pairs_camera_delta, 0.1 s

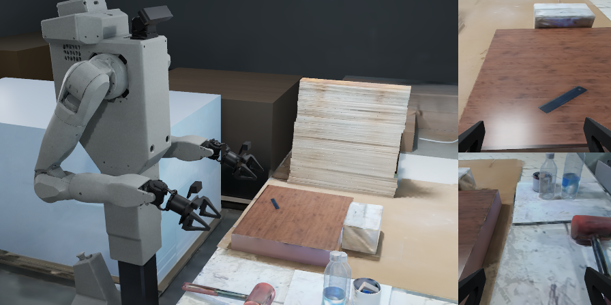R -54 222 1607, 89 42 -19, -34 34 -88, 89. L 115 87 2040, 86 47 -18, -36 32 -87, 89. Base. Camera 935, 0 -94 -34

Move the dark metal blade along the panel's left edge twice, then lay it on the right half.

L: position x=+0 y=+0 z=+0 | base forward=+5 left=-9 turn_left=+0.0
